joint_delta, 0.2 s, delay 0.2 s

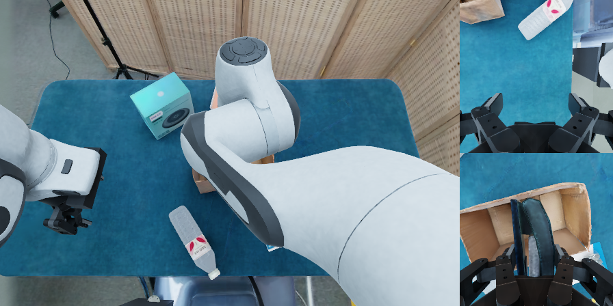R joints 8 6 15 -125 -2 129 -20, 497 -38 214, -2 -1 -100, -1 -100 1, 46. L joints 0 -40 1 -154 0 111 46, 322 253 307, -4 -1 -100, -100 0 4, 85. Camera 224 -31 830, 38 2 -92, 6 -100 0

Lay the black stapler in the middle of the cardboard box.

R502505502487494532488460
